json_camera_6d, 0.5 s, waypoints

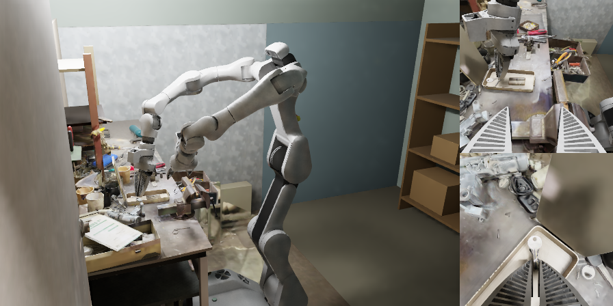R -415 188 1896, -17 98 8, -83 -19 52, 9. L -214 90 1706, -25 45 86, 93 -13 34, 75. Base. Camera 863, 0 -94 -34
{"right": {"position": [-0.415, 0.188, 1.896], "rotation": [-0.524, -0.023, -0.852, -0.835, -0.186, 0.518], "gripper": 0.009}, "left": {"position": [-0.214, 0.090, 1.706], "rotation": [-0.265, -0.883, 0.387, 0.930, -0.129, 0.343], "gripper": 0.075}, "base": [0.000, 0.000, 0.000]}

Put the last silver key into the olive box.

{"right": {"position": [-0.415, 0.195, 1.901], "rotation": [-0.518, -0.021, -0.855, -0.838, -0.188, 0.512], "gripper": 0.034}, "left": {"position": [-0.214, 0.091, 1.706], "rotation": [-0.276, -0.882, 0.382, 0.924, -0.134, 0.358], "gripper": 0.076}, "base": [0.000, 0.000, 0.000]}
